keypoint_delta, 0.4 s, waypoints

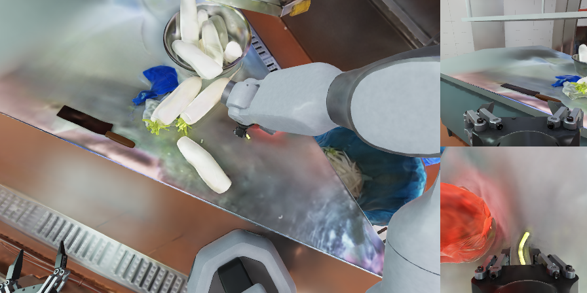R 84 755 299, 7 99 13, -46 15 -87, 31. L -410 574 -60, -20 27 94, 98 -1 22, 90. Camera 770, 0 95 30, 100 0 0

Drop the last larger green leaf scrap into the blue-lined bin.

R500500500498501496502499504
